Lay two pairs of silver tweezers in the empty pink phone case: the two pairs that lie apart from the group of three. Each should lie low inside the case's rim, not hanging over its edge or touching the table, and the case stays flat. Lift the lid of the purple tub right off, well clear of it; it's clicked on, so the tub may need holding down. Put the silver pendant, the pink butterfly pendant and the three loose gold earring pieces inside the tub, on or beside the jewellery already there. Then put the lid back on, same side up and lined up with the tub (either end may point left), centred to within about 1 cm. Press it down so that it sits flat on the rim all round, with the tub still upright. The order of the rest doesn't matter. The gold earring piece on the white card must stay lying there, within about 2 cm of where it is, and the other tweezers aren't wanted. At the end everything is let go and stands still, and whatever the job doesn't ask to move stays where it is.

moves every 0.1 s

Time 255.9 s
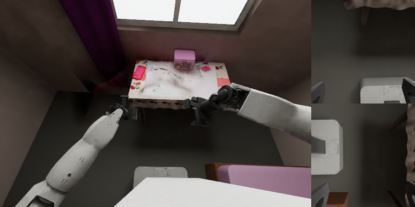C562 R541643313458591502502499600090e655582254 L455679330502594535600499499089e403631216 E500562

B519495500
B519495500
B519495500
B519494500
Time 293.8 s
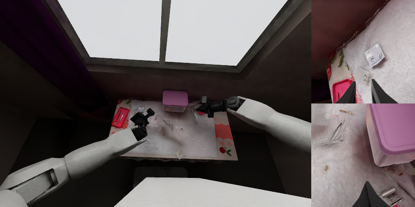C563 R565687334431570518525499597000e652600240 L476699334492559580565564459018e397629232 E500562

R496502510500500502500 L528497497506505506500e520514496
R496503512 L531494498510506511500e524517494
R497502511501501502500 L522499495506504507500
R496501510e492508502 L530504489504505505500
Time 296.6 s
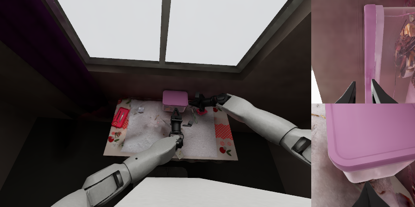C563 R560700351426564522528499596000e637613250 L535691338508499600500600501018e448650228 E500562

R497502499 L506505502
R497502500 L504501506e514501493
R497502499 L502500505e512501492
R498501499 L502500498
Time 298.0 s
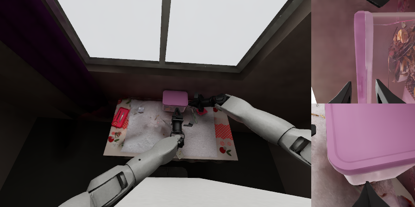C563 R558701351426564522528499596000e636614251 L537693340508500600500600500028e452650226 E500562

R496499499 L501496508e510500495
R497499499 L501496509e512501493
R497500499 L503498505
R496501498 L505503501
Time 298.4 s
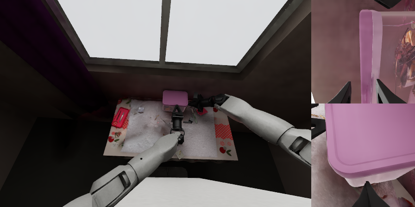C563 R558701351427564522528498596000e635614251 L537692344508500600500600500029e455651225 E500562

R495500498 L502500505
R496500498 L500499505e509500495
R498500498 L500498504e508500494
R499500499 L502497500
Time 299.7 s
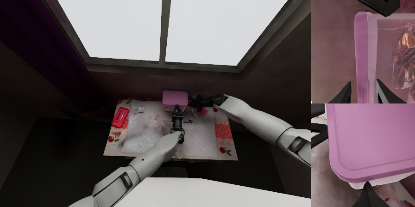C563 R556702350427564522528499596000e635614251 L537693345508500600500600500022e458651224 E500562

R499499500 L500498504500500500471
L500498503500500500485
L500498502500500500489e505499497
L501498502500500500489e505499497
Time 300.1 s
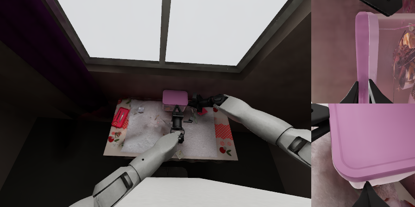C563 R556702350427564522528499596000e635614251 L537693345508500600500600500012e458651224 E500562

L501499501500499500489
L504498498
L506498497
R500500500 L509496495
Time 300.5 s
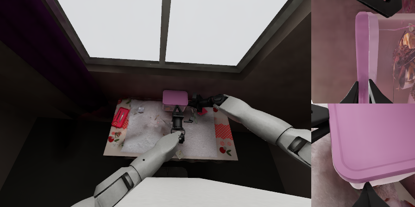C563 R556702350427564522528499596000e635614251 L537693345507500600499600500012e460651223 E500562

R500501500 L511494493
R500502500 L509491494e510500486
R498503499 L508486496e509500485
R497503499 L509484495
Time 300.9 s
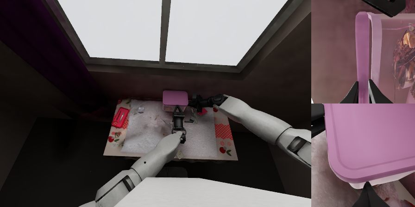C563 R557703351427564522528499596000e634615251 L538692344505503600499600497012e461651220 E500562

R498502499 L508483496
R498501499 L507484498503502499490
R498499499 L507482499504502500490e507500488
R498499500 L507480499504502500490e509500487
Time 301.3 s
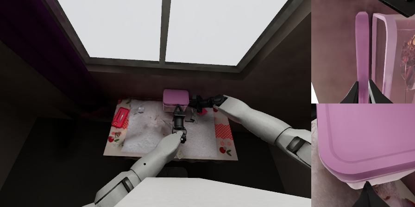C563 R557704350427565522528499596000e634615251 L539687345507501600499600499012e461651218 E500562

R498499500 L507486497
R498498500 L502492496
R498498500 L496493499
R498499500 L496496499
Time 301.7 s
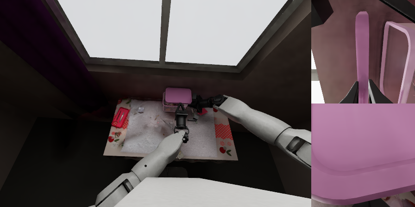C563 R557704350427565522528499596000e634615251 L541683344508500600501600500012e462652217 E500562

L496500499
L498501499
L498500499
L499500499
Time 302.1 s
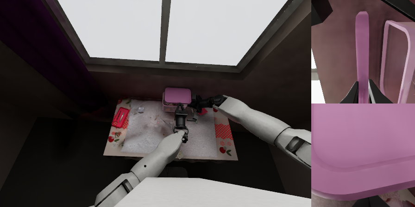C563 R556704350427564522528499596000e634615251 L540683344508500600501600500012e462652217 E500562

hold
hold
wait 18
R509497494500500500525 L486498494
R519495487500500500525 L472497489
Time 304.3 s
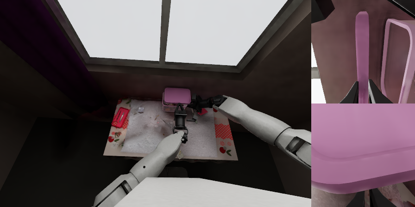C563 R556703349426564522527499596014e635615250 L538682343508500600501600500012e460652215 E500562

R524494483500500500519 L461500485
R524498488 L471504489e486499477
R515498485499501498500 L473503490e491498475
R506495479498501498500 L475498487
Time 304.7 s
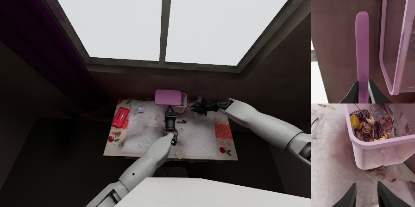C563 R563702343427565522528499596025e641612245 L524683340507501600500600499012e451652207 E500562

R502493473 L472495485
R504496481499500498500 L475501491
R505500487497500494500 L470502495e486496485
R502502490495501491500 L468499494e485495483
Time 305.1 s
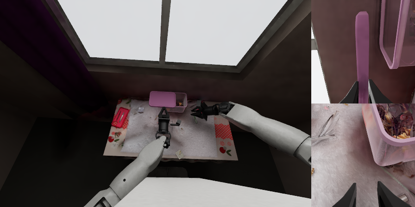C563 R562702335429568519527501596025e644610242 L514683337508501600499600499012e445651202 E500562

R497498490495501491500 L466497492
R497495496498500494500 L477502492
R496497495498500494500 L473503495
R497500492496501492500 L468500498
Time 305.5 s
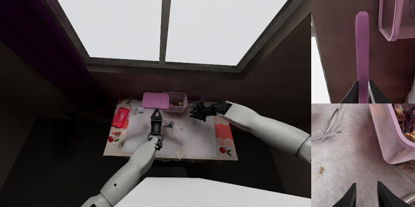C563 R559703331438577515529505596025e644609242 L502683335508501600500600499012e437649197 E500562

R495501489495500491500 L464497498
R495498493498500494500 L473500498
R496498496498500494500e497502500 L474501496
R495500492496500492500e496503502 L471499496
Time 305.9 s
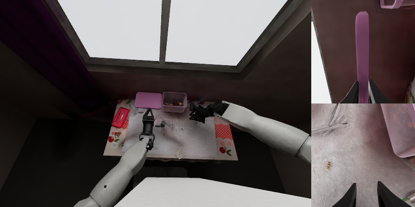C563 R559704328447584511530507595025e644609243 L490683335508501600500600499012e430647195 E500562

R490500490495501491500 L465499496
R491499492497500494500 L472501497
R492500492497499494500 L474501497
R494499493496500492500 L472498497
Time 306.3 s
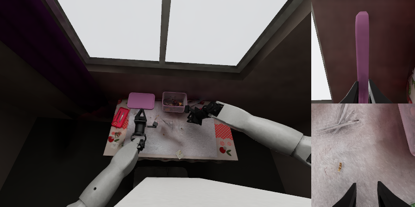C563 R555705323456590505531510595025e642610245 L478683334508501600500600499012e423644192 E500562

R493499493496501491500 L465499496
R492497495498500495500 L471500497
R491499493497499494500 L473500497
R494501491496500491500 L472499497
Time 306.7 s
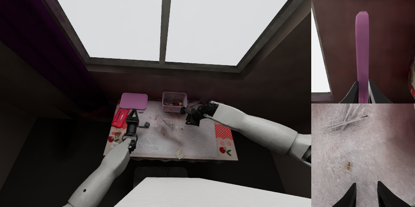C563 R553706319466594500533512594025e640611247 L466684334508501600500600499012e416641190 E500562

R492499491495500491500 L466500496
R490496495497500495500 L472500498
R493498496498500495500 L474501498
R496501494496500492500 L471501497
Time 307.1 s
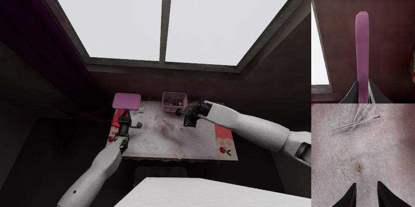C563 R549706317473596495533514593025e637613250 L456684334508500600500600500012e411639189 E500562

R495503492495500491500 L466501495
R493500497497500494500 L471501497
R494504501e495495513 L478501498
R500506505 L482500498
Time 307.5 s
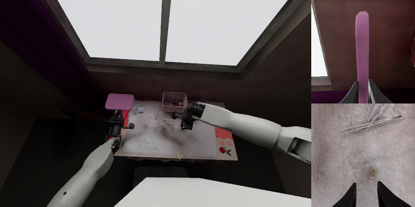C563 R546709312481598488534517593025e633612256 L444684333508501600499600499012e406635188 E500562

R503507507 L483500497
R502509500500501498500 L484500498
R501508498 L486499499
R499506499e498496507 L490499499
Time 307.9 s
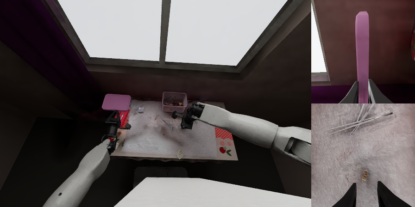C563 R547713313483598490535515592025e632614256 L439684332508501600500600499012e403634187 E500562

R500505499e499494508 L492500499
R502503501 L492500499
R501500509 L491499499
R500501506 L491498499
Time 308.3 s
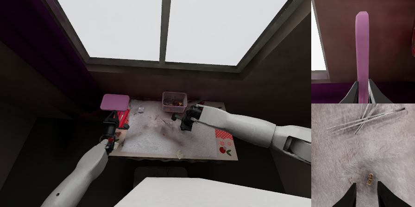C563 R547715312484598489535516592025e632613258 L436684332508501600500600499012e402633187 E500562

R501501502 L493499499
Re500494506 L497499500
R502499502e500494506
R502497504
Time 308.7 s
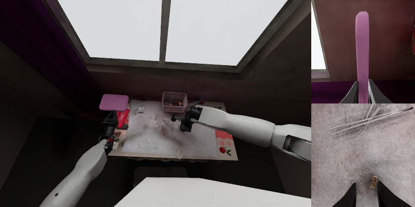C563 R546717311483598489535517592025e631612259 L435685332508501600500600499012e402633186 E500562

R502496507
R502497505
R502498501
R502499500
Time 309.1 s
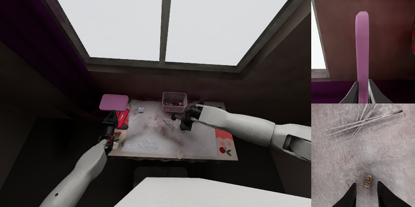C563 R546716313483598490535516592025e631612259 L435685332508501600500600499012e402633186 E500562

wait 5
R503502499
R505505498
R504508499
R503509498e497497505
R502509498e497497506
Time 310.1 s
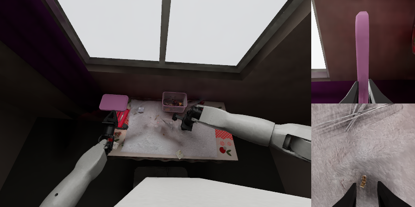C563 R549719312484598490536516592025e631612259 L435685332508501600500600499012e402633186 E500562

R500507498
R498504504
R498506501
R498504500
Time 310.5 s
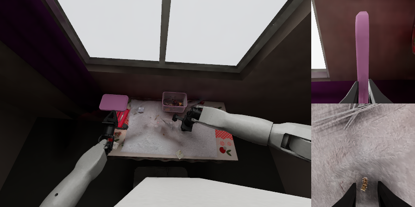C563 R549721312483598489536517592025e631612260 L435685332508501600500600499012e402633187 E500562

R499502502
R499502502
R499502502
R499501502
R499501502
R499501502
R499502502
R499502502497499501500
R499503502493499503500
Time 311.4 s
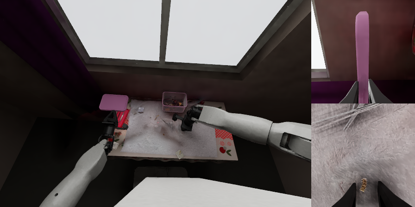C563 R548721312482597485535521591025e630612261 L435685332508501600500600499012e402633187 E500562

R499504501496500501500
R499502502
R499503500
R500503500
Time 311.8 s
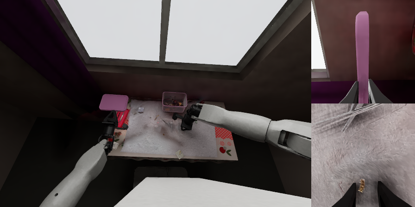C563 R548721313481597482536524590025e629611263 L435685332508501600500600499012e402633187 E500562

R500502500
R499502500
R499502500
R500503500
R500503500501499498495
R499503500501499495495
R499503500501499496492
R500504501502499498492
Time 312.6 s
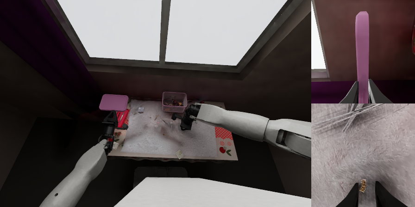C563 R548721313485597481537523590019e628611264 L435685332508501600500600499012e402633187 E500562

R500504501502499499492
R500504501502499499492
R500505500502499500495
R502506497502499499495
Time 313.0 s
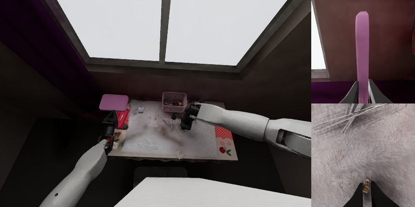C563 R548720313485597481536523590008e628611264 L435685332508501600500600499012e402633187 E500562

R501504500502499499495
R502505500502499499495
R502505500502499499495
R502505500502499499495
R501488504503496499509
R500472507505493499500
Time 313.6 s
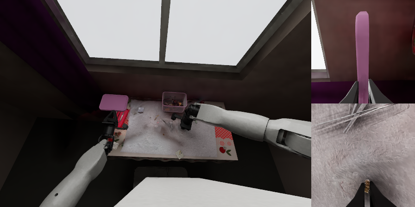C563 R547719312486598483533521592006e628610265 L435685332508501600500600499012e402633187 E500562

R497468512506487501500
R499471523508484501500
R499475528510483500500
R496476523509482501500e502488509
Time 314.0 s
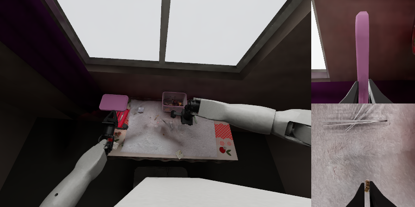C563 R547708320489599491511510599006e631602270 L435685332508501600500600499012e402633186 E500562

R494476519508481502500e502492504
R495479517508483501500
R498482513506483500500
R496480517507482501500
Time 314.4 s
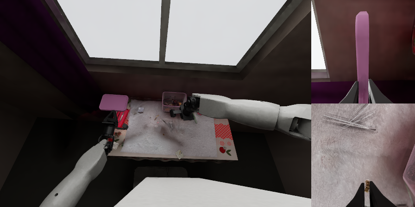C563 R545702326490599498484501599006e631598273 L435685332508501600500600499012e402633187 E500562

R495476524509482501500e502497499
R495475524509482501500e502502495
R495484516507483502500
R499494507504482500500
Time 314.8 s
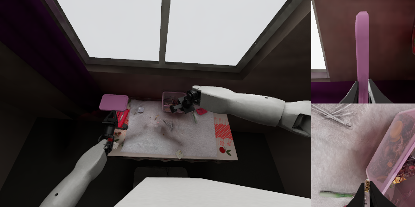C563 R543693336487599507459488590006e632596274 L435685332508501600500600499012e402633187 E500562

R498492515506482500500
R496488520507482500500e497503499
R497489522507482499500e496507497
R496498512504482500500
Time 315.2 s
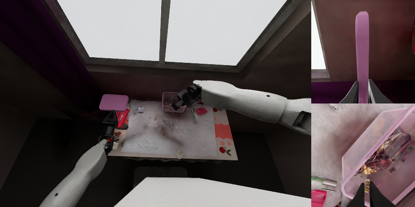C563 R542687345485598514437479575006e631596275 L435685332508501600500600499012e402633187 E500562

R498507503502481498500
R496502511504481499500
R494495520505482500500e493505502
R494493523506482500500e492507501
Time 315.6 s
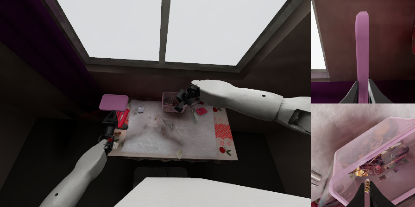C563 R541688350483597516418477553006e629596277 L435685332508501600500600499012e402633187 E500562

R494499516505482500500
R496509506503481499500
R497506510504481499500
R496501515505481499500e492505502
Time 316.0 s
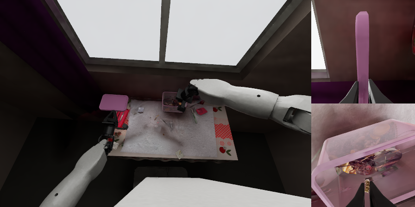C563 R540691354480597515407477527006e626597279 L435685332508501600500600499012e402633187 E500562

R496510516501486496500e481513504
R495524510497492493500
R495527497495496494500
R493523493495498495500
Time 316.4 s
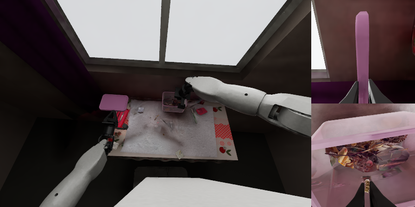C563 R539697358486598511403484517006e618601282 L435685332508501600500600499012e402633186 E500562

R496518497496499496500
R501518501497500495500e483515498
R499515498497500496500e485515496
R498516494497500497500
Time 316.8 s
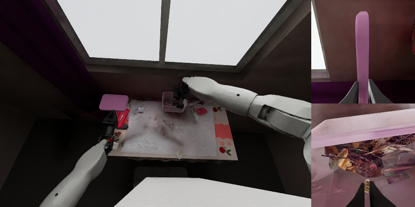C563 R540702360492599508402490518006e613605282 L435685332508501600500600499012e402633186 E500562

R498515491497499497500
R498511495498500498500
R499508498498500498500
R500508498498500498500
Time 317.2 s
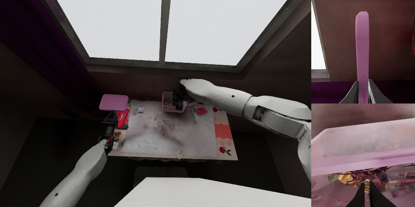C563 R540706359494600506402493518006e610607283 L435685332508501600500600499012e402633186 E500562

R498508498498500498500
R498506497e492507498
R498503497e496506497
R499503495
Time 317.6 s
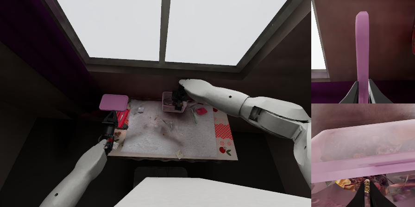C563 R539708359496600504402495519006e608608283 L435685332508501600500600499012e402633186 E500562

R500502497
R500501498
R500501498
hold
hold
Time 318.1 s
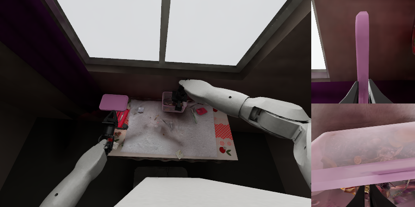C563 R540708358496600504402495518006e608609282 L435685332508501600500600499012e402633186 E500562

hold
hold
hold
R499499500500499500522
R499498500500499500522
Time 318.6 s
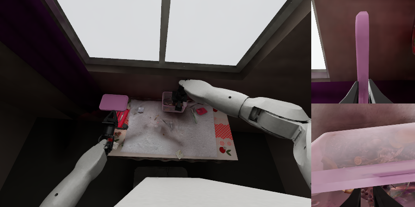C563 R540709358496600504402495518020e607609282 L435685332508501600500600499012e402633186 E500562

R500498500500500500513
hold
hold
hold
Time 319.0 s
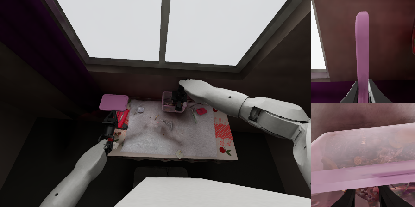C563 R539709358496600504402495518027e607609282 L435685332508501600500600499012e402633186 E500562

hold
R500479500504500505500
R500477501504500506500
R503464502506500510500
R503459500508499509500
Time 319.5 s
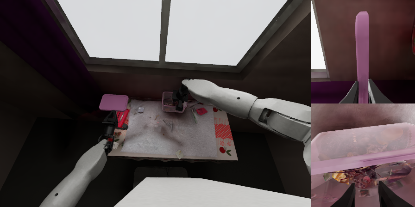C563 R538702357488599508402487517027e614607280 L435685332508501600500600499012e402633186 E500562

R496454494509497510500
R488472486505492503500
R480488477501488497500
R476496478500488496500
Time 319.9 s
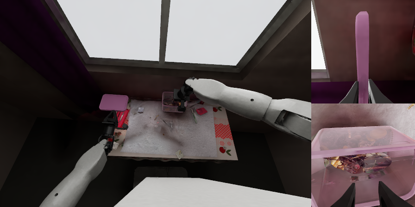C563 R534690352483597514402482504027e622602277 L435685332508501600500600499012e402633186 E500562

R470497478500488497500
R473499477500487496500e487506504
R477499480500488496500e489506502
R475503479499489497500
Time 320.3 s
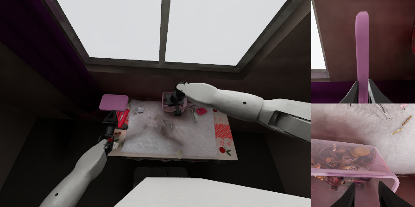C563 R525690344487598511401488488027e618604279 L435685332508501600500600499012e402633186 E500562

R475510476499488495500
R477510478499489495500
R476513479499489496500
R478517480499488495500
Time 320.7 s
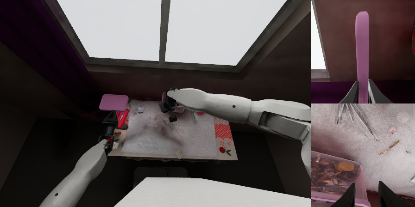C563 R517694336491599509404494474027e612607281 L435685332508501600500600499012e402633186 E500562

R479518481498489495500
R478521479498489495500e475515500
R479520481499489495500e474515498
R481520479498490495500
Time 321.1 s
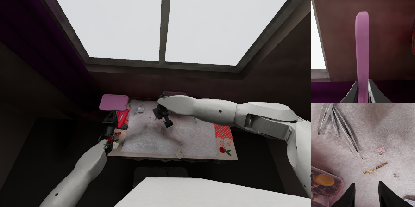C563 R509704328499600505409502458027e602612282 L435685332508501600500600499012e402633186 E500562

R486512486498493497500
R492511496500497499500
R496513499
R499515499500499499500
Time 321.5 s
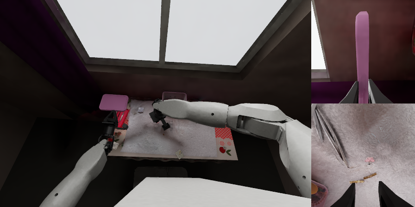C563 R506709326501600505412503454027e597614282 L435685332508501600500600499012e402633186 E500562

R498513496
R497511495e493509493
R495507496e494508493
R495507495499499500500
